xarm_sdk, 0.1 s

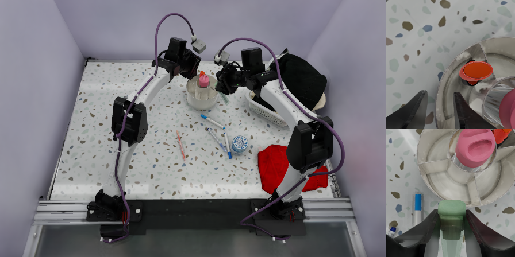R 447 -87 192, 48 66 -58, 83 -55 6, 22. L 572 8 135, 59 -56 -58, -70 -72 -1, 22. Camera -149 42 945, 47 -3 -88, -1 -100 3
right.set_servo_cartesian([446.6, -87.0, 192.3, 174.3, -54.5, 61.2])
right.set_gripper_position(214)
left.set_servo_cartesian([572.1, 8.3, 134.7, -178.8, -54.7, -45.0])
left.set_gripper_position(217)

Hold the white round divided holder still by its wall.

right.set_servo_cartesian([520.6, -77.9, 259.0, 154.8, -74.1, 81.2])
right.set_gripper_position(0)
left.set_servo_cartesian([577.8, 12.1, 132.7, -177.7, -55.0, -45.4])
left.set_gripper_position(213)
